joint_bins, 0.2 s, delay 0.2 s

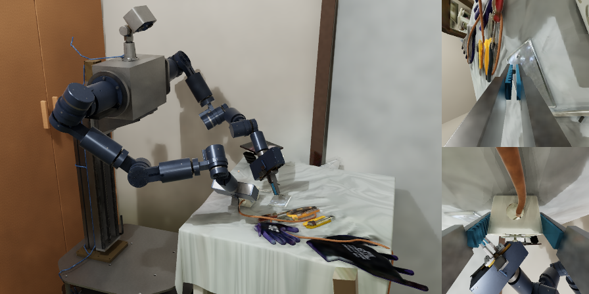R joints 142 -105 68 45 51 -72 -63, 499 -43 33, 7 76 -65, -100 9 0, 61. L joints -125 -96 148 -65 -20 44 64, 607 40 43, 49 -52 -70, -66 30 -69, 5. Camera 994 -1677 871, -32 88 -34, 94 34 0

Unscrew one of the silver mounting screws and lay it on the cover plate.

128 128 128 128 128 128 128 146 123 130 129 135 113 124 151 0
